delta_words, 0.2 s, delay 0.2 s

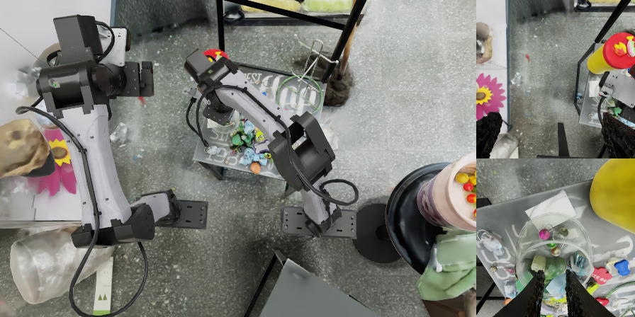R -67 889 317, -2 100 4, 46 -3 89, 23. L -258 664 319, 1 89 46, 100 1 -3, 94. Camera 982, -3 98 21, 100 3 0

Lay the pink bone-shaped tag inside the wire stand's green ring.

R right 1 up 56 near 29 tipaway 5 cw 17 tipleft 4 close 1 L right 0
